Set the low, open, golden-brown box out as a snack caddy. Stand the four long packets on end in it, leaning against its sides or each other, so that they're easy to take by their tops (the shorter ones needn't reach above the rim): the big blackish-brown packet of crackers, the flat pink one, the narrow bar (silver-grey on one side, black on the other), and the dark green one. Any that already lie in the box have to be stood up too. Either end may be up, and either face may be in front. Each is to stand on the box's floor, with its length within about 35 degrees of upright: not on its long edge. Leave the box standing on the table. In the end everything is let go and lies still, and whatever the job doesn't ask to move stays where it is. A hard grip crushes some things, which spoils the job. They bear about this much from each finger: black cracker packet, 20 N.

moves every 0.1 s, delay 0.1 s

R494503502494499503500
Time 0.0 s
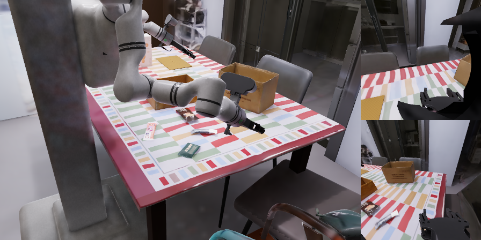C530 R561622451550559563578502437062e474577425 L520619629581557515519498402062e422577574

R488507504488498506500
R481511507484497510500
R477513507481497514500
R475512509480496515500
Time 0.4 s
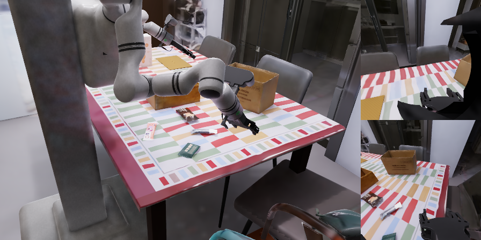C530 R554626454538578550579501439062e475577427 L520619629581557515519498402062e422577574

R474511508479495514500e517496499
R472510508479495514500e520496501
R472510507478495514500
R472509509478496513500
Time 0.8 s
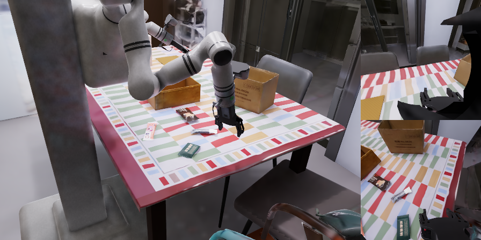C530 R543631457519594529582501443062e481576428 L520619629581557515519498402062e422577574

R472508510478496512500
R472508511479495513500e531493520
R473508511479495513500e533490522
R478506507479496512500
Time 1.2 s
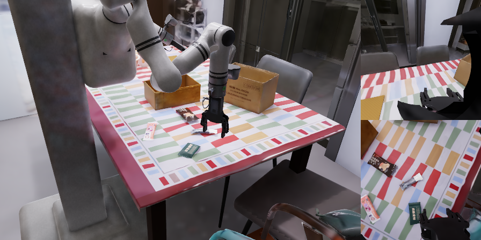C530 R529636461496600495585501448062e493574439 L520619629581557515519498402062e422577574

R481506508480496511500
R484505509483496509500
R486504508486497507500e519488523
R490502505491498505500e516488512
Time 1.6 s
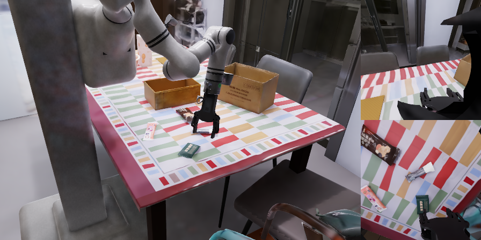C530 R522638463484595472587500451062e501571449 L520619629581557515519498402062e422577574

R495500503494498503500
R498500501497500501500
R499500502
hold
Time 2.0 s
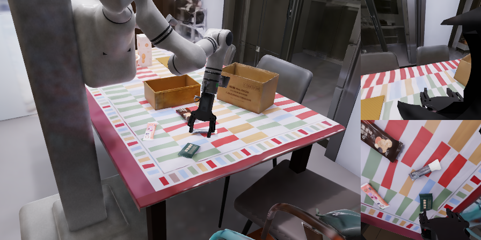C530 R519638464481591464588500452062e504569453 L520619629581557515519498402062e422577574

hold
R494509504
R488517508
R486521508500499501500
R490519505e500500498
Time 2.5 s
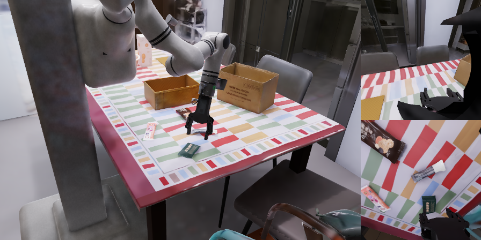C530 R516644466481591464588500453062e503570454 L520619629581557515519498402062e422577574

R494515503e504497496
R498512501
R500511501
R499509501
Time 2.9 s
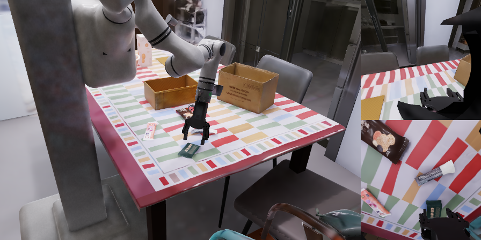C530 R514649467481591464588500453062e503570453 L520619629581557515519498402062e422577574

R499507500
R499505500e507495496
R499505499e508494496
R502505499
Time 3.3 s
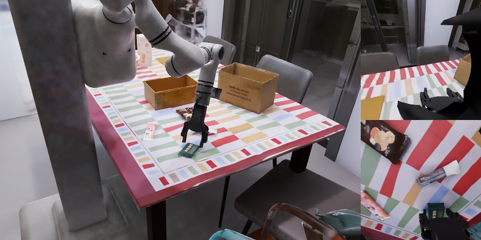C530 R514651467481591464588500453062e503570453 L520619629581557515519498402062e422577574

R502505499
R500505501
R500503501500499500494
R500502501500499500494
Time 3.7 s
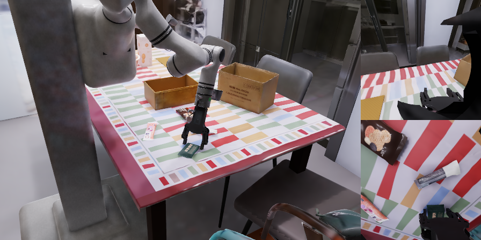C530 R514653467481591464588500452061e504569453 L520619629581557515519498402062e422577574

R501501500500500500488
R500500500500500500488
R500500500500499500488
R500500500500499500488
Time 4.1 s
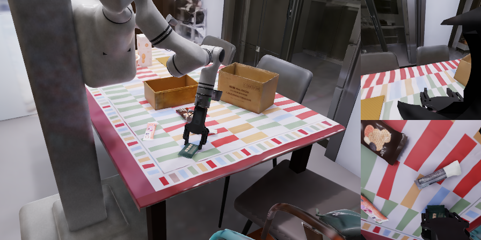C530 R514653467481591464588500453048e504569453 L520619629581557515519498402062e422577574

R500500500500500500488
R500500500500500500488
R500500500500500500494
R500500500500500500494
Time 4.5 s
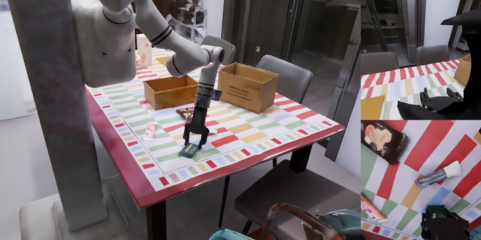C530 R514653467481591464588500453047e504569453 L520619629581557515519498402062e422577574

R500500500500500500494
R500500500500500500504
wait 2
R500495506501499500500
R500490512
R497484525504495498500
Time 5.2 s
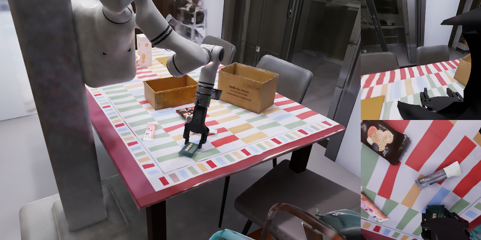C530 R514652468481591464589500454047e504569454 L520619629581557515519498402062e422577574

R495480533507491496500
R490476542510489496500e505495505
R488473547511488496500e509492509
R488471550512487496500
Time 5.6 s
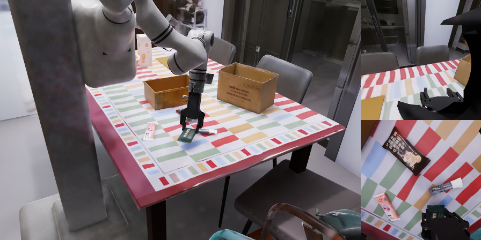C530 R511642486491596475594500467047e505568458 L520619629581557515519498402062e422577574

R488472550512488496500
R486473552512488498500
R486472552513488498500e512484519
R486472552514488498500e514481516
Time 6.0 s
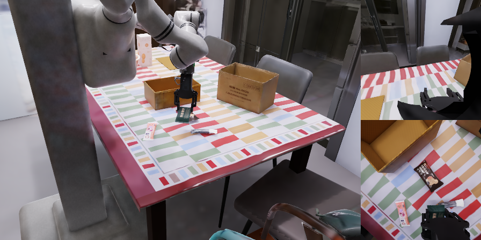C530 R506632504498599489598500481047e506565464 L520619629581557515519498402062e422577574

R489473552515488498500
R489474553516488498500
R486475553516487499500
R485478553517487501500e508488507
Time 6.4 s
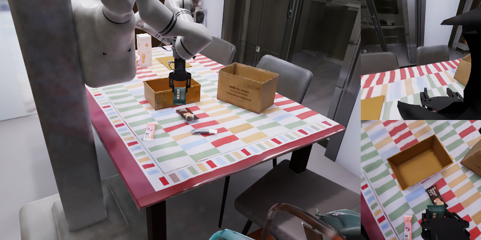C530 R501622525501599511600500498047e510560469 L520619629581557515519498402062e422577574

R485480554518488502500e509489502
R489483552519488502500
R488487551520487503500
R488495549521488505500
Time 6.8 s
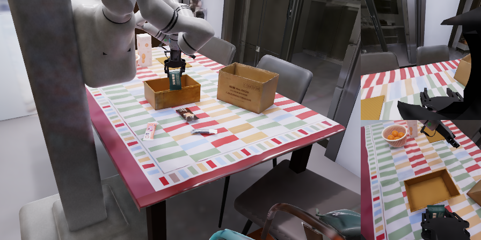C530 R495613550492592539598499520047e511558470 L520619629581557515519498402062e422577574

R487500548521489506500
R488507543520490507500e494512486
R489512540520490508500e495509489
R496514530515493508500
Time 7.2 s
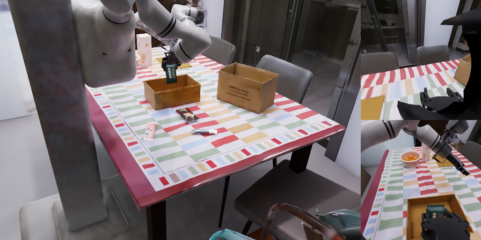C530 R490616569476575562592498538047e508563466 L520619629581557515519498402062e422577574

R498513522511496507500
R495508515507497505500
R497506509504499504500
R498502505e504496502
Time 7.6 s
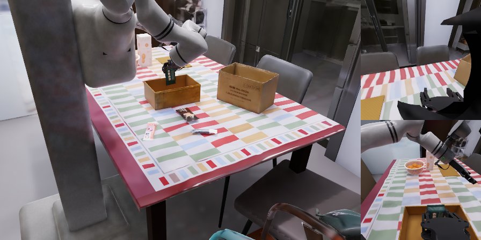C530 R490620575469567568591499543047e506565466 L520619629581557515519498402062e422577574

R499500502e506494500
R502498501
R502499501
hold
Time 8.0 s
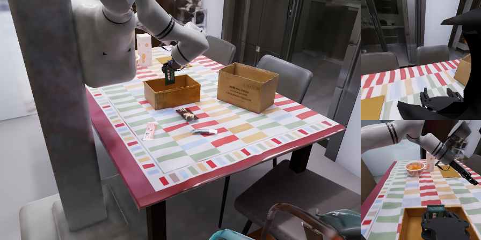C530 R489620576468565568590500543047e506564466 L520619629581557515519498402062e422577574

hold
R499511503
R498522506
R494524508
R493519508e496499510
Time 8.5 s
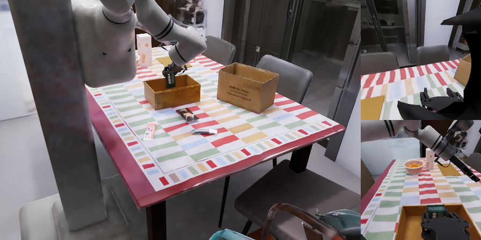C530 R489628577468566568591500542047e505565469 L520619629581557515519498402062e422577574

R495514507e499497508
R498511505
R497510505
R496508504500501500500
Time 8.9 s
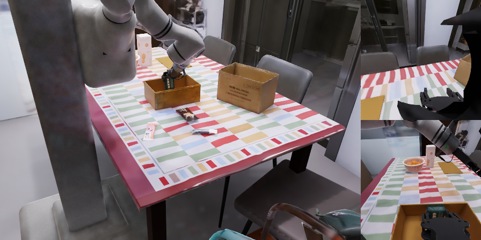C530 R488633579468566568591500542047e503565472 L520619629581557515519498402062e422577574

R497506504e502497504
R498504502e504495503
R501503502
R501504502
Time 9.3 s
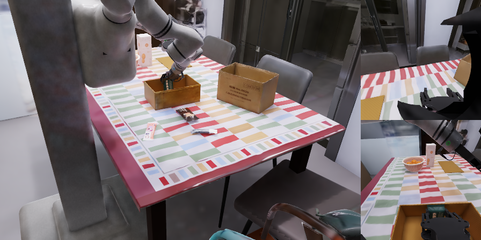C530 R487635580469566569591500542047e503564473 L520619629581557515519498402062e422577574

R498505502
R498504503
R498503502e503495504
R498500501500500500514e505495502
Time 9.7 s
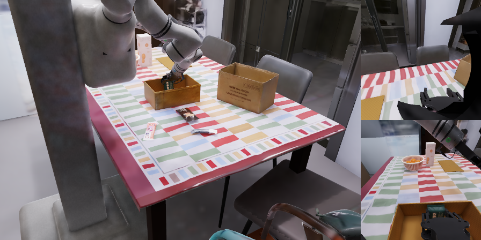C530 R487637581468566568591500542047e502564474 L520619629581557515519498402062e422577574

R502499501500500500510
R501499500500500500506
R499500500
hold
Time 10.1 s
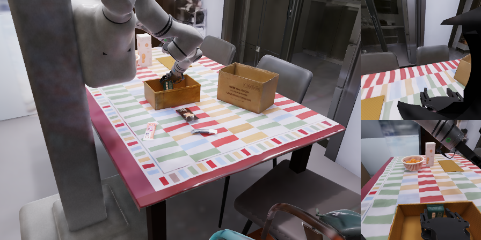C530 R487637581469566569591500541056e503563475 L520619629581557515519498402062e422577574

hold
hold
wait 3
R501496497
R502492495
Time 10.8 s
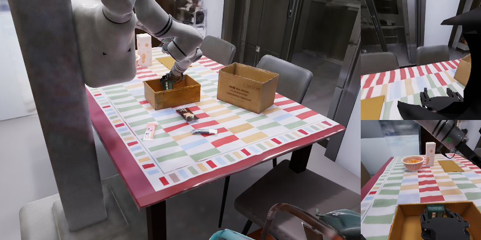C530 R487637581468566569591500541056e504563474 L520619629581557515519498402062e422577574

R505485493
R507481491
R513483478493494495494
R519489464486488491494e530463502
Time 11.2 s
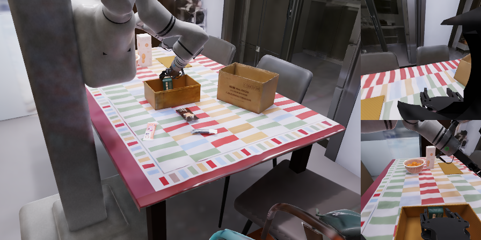C530 R487630577467567567590501543055e509560471 L520619629581557515519498402062e422577574

R524489458483484488489
R525489454483484487492
R526492451484484486495
R527496449484484486500
